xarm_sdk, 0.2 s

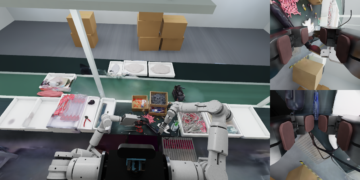R 414 -282 7, 1 1 -100, 77 -64 0, 18. L 468 -120 138, 13 -88 -45, 6 -45 89, 36. Camera -80 15 1358, 62 0 -78, 3 -100 2
right.set_servo_cartesian([413.7, -281.6, 6.6, 179.8, -0.7, 50.5])
right.set_gripper_position(154)
left.set_servo_cartesian([467.8, -120.1, 137.6, 117.0, -0.2, 8.3])
left.set_gripper_position(302)

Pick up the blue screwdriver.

right.set_servo_cartesian([410.7, -285.3, 6.6, 179.8, -0.7, 46.9])
right.set_gripper_position(151)
left.set_servo_cartesian([467.8, -120.1, 137.4, 117.1, -0.2, 8.3])
left.set_gripper_position(303)
